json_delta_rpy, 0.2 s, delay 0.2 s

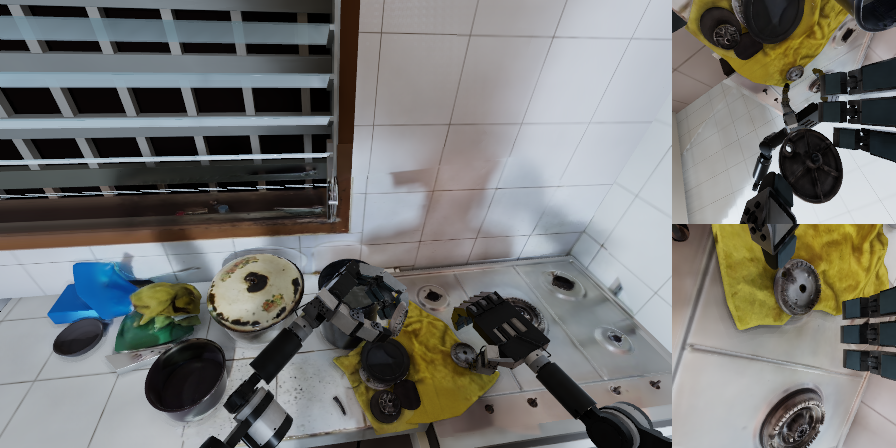R 501 -362 64, 6 -9 -99, -97 25 -8, 89, tips -112 -50 140, -141 -151 138, -115 -170 137, -90 -190 130. L 422 -107 285, -50 -76 -41, 85 -36 -38, 59, tips -108 56 138, -131 139 134, -93 143 136, -69 161 129. Base. Camera 39 2 823, 79 0 -61, 1 -100 1

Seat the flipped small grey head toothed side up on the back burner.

{"right": {"grip": 0.77}, "left": {"position": {"x": 6.4, "y": 36.5, "z": 25.4}, "rotation": {"roll": -13.3, "pitch": 10.7, "yaw": 1.3}, "grip": 0.50}}
